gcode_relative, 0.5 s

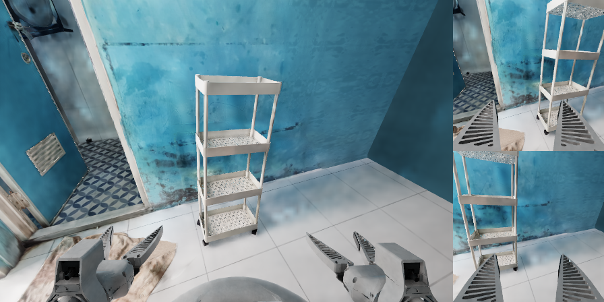R 331 -255 535, 93 1 -38, 1 -100 -1, 118. L 345 265 564, 95 1 -32, 0 -100 -2, 119. Base. Camera 39 26 989, 85 -1 -52, -2 -100 -2

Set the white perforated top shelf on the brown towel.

T1 G91 G1 X0.0 Y0.0 Z0.0 A0.0 B0.0 C0.0 S118.3
T2 G91 G1 X0.0 Y0.0 Z0.0 A0.0 B0.0 C0.0 S119.1
M100 (base) 23.9 8.1 -2.2
